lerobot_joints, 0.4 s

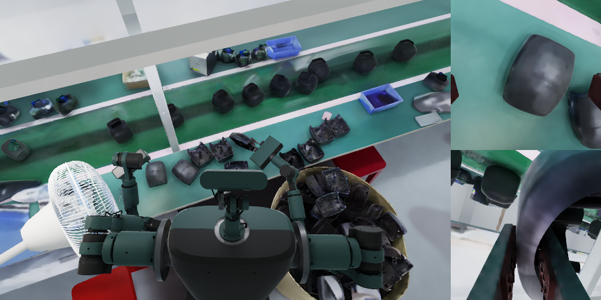R joints 139 -117 92 72 28 -41 -77, 570 -109 114, 74 62 -27, -67 65 -35, 11. L joints -124 -99 100 -130 14 124 -43, 404 425 144, 30 2 -95, 63 -76 19, 86. Camera -103 18 1305, 46 0 -89, 2 -100 0
{"right_j1.pos": 138.7, "right_j2.pos": -117.1, "right_j3.pos": 91.9, "right_j4.pos": 72.2, "right_j5.pos": 27.9, "right_j6.pos": -41.3, "right_j7.pos": -76.5, "right_grip.pos": 13, "left_j1.pos": -124.2, "left_j2.pos": -99.2, "left_j3.pos": 100.5, "left_j4.pos": -129.9, "left_j5.pos": 13.5, "left_j6.pos": 124.4, "left_j7.pos": -42.7, "left_grip.pos": 100}

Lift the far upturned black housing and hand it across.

{"right_j1.pos": 141.3, "right_j2.pos": -106.8, "right_j3.pos": 87.2, "right_j4.pos": 74.2, "right_j5.pos": 42.2, "right_j6.pos": -53.2, "right_j7.pos": -62.2, "right_grip.pos": 0, "left_j1.pos": -124.2, "left_j2.pos": -99.2, "left_j3.pos": 100.5, "left_j4.pos": -129.9, "left_j5.pos": 13.5, "left_j6.pos": 124.4, "left_j7.pos": -42.7, "left_grip.pos": 100}
